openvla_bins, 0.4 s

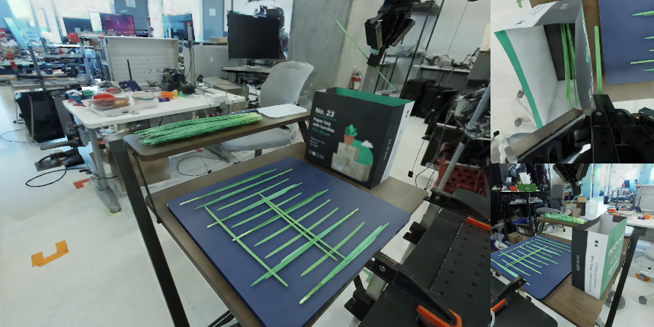R 295 -236 556, -7 74 67, -87 28 -41, 5. Camera 361, 4 -89 -46

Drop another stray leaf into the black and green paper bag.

149 137 163 143 123 132 0
